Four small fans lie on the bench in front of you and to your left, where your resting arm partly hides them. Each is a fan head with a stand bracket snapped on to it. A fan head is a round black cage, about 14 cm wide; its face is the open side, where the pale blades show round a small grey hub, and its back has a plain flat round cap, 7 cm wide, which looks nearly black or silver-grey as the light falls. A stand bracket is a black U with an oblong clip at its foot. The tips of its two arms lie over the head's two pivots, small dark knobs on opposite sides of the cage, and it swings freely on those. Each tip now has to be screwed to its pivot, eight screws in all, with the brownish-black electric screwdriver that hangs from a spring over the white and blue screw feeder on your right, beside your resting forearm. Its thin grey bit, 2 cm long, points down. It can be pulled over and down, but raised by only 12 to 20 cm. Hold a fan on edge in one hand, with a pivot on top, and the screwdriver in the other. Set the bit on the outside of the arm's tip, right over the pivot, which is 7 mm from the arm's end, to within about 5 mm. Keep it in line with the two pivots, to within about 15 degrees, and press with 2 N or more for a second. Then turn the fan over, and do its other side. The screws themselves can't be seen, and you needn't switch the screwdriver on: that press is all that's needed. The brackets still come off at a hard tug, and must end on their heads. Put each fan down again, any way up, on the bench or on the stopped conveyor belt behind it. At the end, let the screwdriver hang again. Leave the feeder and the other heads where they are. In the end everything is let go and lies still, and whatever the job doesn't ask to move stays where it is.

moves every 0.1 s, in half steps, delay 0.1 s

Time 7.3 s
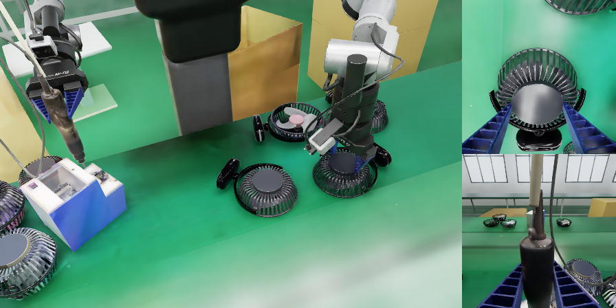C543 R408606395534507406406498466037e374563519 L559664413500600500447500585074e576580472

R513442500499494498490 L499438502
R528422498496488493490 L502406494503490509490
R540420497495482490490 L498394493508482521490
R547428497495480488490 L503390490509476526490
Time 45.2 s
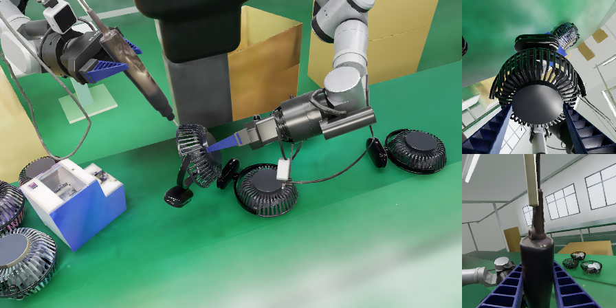C543 R456572389579470446451523416037e355569475 L481631395407537492486447416074e558589461

R500494500 L503506505600460509490e509510513
L499504504602458509490
L501504504602460507490
L503506505602460507490
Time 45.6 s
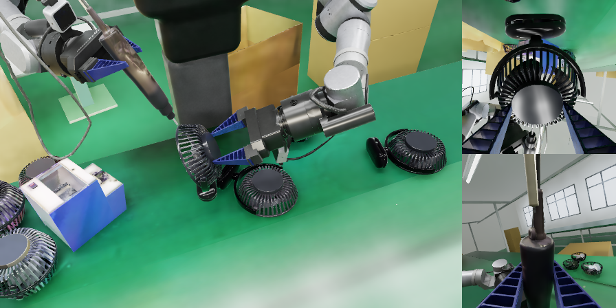C543 R456571389579470446451523416037e355569475 L481631395407537492517522404074e560589463

L501504502602460507490
L501506502600460507490
L501504502600460507490
L503504503592464506490e512492503
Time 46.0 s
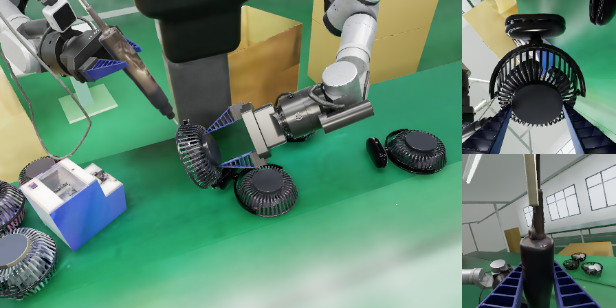C543 R456571389579470446451523416037e355569475 L481631395407537492536582455074e564586464

L501504504584468506490e508494502
L501502502545482503490
L503504503509496498490
L504504501
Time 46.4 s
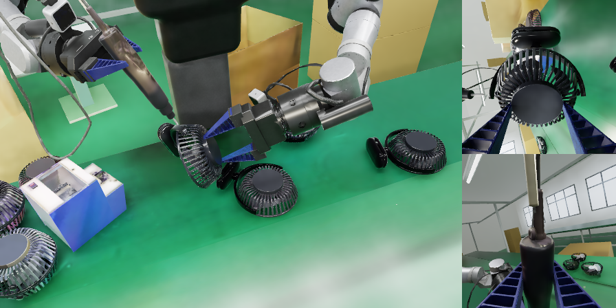C543 R456571389579470446451523416037e355569475 L481631396407537492537593503074e565585464

L502506501
L504508501
L504508501
L501504502
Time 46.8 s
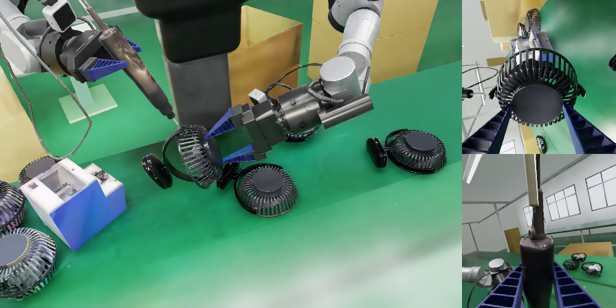C543 R456571389579470446451523416037e355569475 L482632396408537492537593502074e566585464

hold
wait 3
R504508499
R506514500
R506516500
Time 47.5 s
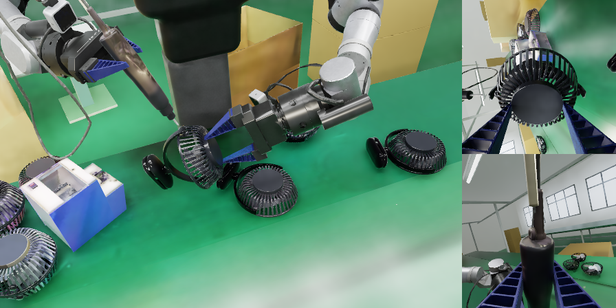C543 R456571389579470447451523416037e355569475 L482632396408538492538593503074e566585464

R506514500
R504512499
R504514499
R502514501
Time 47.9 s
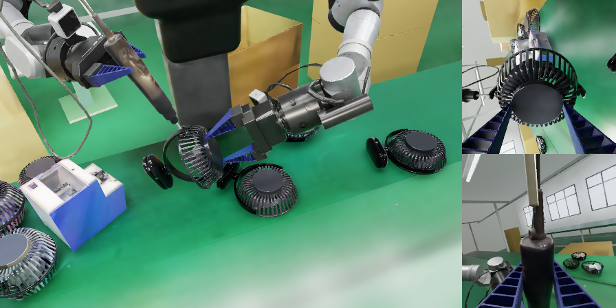C543 R457574389579470447451523416037e356571474 L482632396408538492538593502074e566585464

R500512500
R500508500
R500506500
R500506500
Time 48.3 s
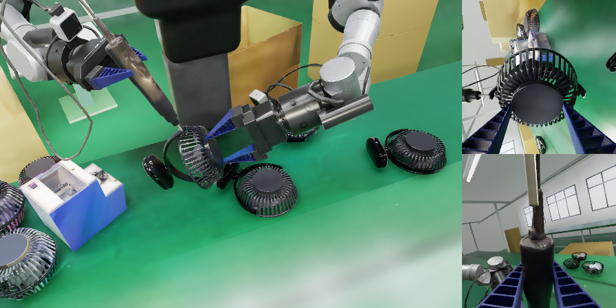C543 R457575389579469447452523415037e356572474 L482632396408538492538593503074e566585464

R500506500
R500506500
R500504500
R501504498
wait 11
R496490501
R491476502
R492476506 L526498504495504494490
R496478507 L556500508491510487490
R498484506 L572494511489510482490
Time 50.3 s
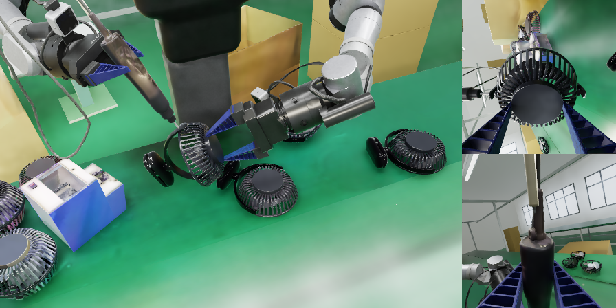C543 R456573390579471446451523416037e355569475 L484631397408539494539592499074e567583464

R501486504 L568486516489508482490
R503490503 L562472524488510484490
R503490503 L554464529490510485490
R501490502 L536476519493506489490
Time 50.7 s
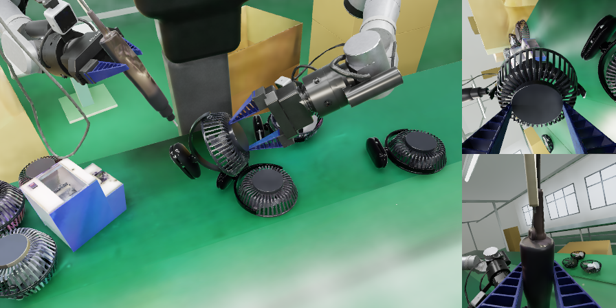C543 R456572390579471446451523416037e355569476 L497625400412548496548587489074e575576467

R501490502 L535480523493506489490
R501492502 L545478532490510485490
R501494502 L556478535489510482490
L555484539488510484490
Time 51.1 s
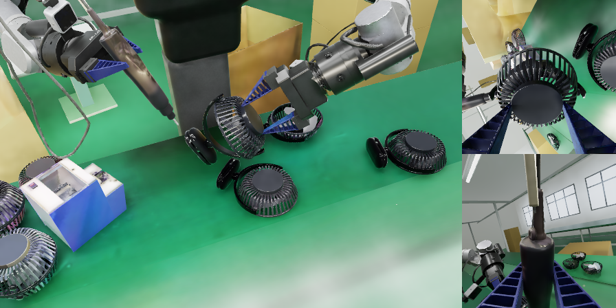C543 R456572390579470446451523416037e355569476 L504619406416554498553582480074e581569472

L560494543488510484490
L562500543491510483490
L562506543491508483490
L560508543488508484490e523484549
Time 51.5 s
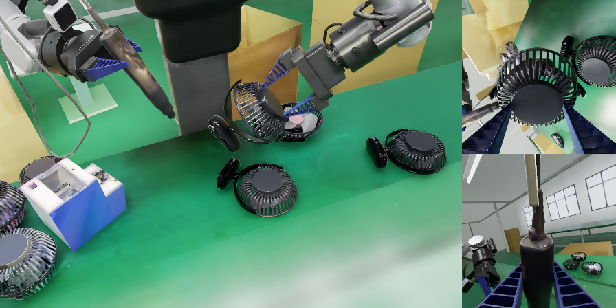C543 R456571390579470446451523416037e355569476 L515615414422562499560574469074e587562480

L562510543490510485490e521486548
L562510543490510485490
L565510542489508482490
L562510545491508483490
